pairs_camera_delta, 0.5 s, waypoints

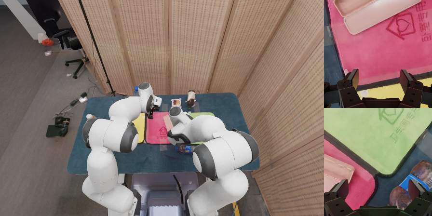R 153 184 1199, 24 51 83, 62 57 -53, 85. L -70 46 1268, 12 55 83, -21 83 -52, 59. Camera 1214, -2 -57 -82

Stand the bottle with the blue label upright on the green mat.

R: position x=+0 y=+38 z=-35 rotation rx=+4.7 ry=+16.4 rz=+18.1 grip=+1 | L: position x=-25 y=-2 z=-25 rotation rx=-1.2 ry=-3.8 rz=+5.2 grip=+1
